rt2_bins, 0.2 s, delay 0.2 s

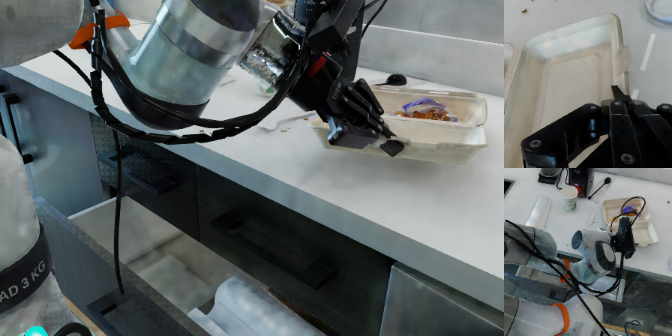R 450 -154 63, 42 -69 -59, -91 -35 -23, 2. Camera -73 -385 309, 66 60 -46, 67 -74 0

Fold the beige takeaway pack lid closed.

0 129 129 143 118 154 128 255
